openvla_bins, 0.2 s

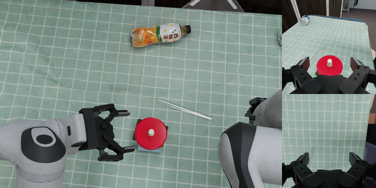R 277 100 841, 0 28 96, -7 96 -28, 85. L -30 98 877, 85 -2 53, 19 94 -27, 85. Camera 1088, 0 -28 -96

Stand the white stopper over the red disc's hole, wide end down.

128 128 128 128 128 128 255 128 128 128 128 128 128 255
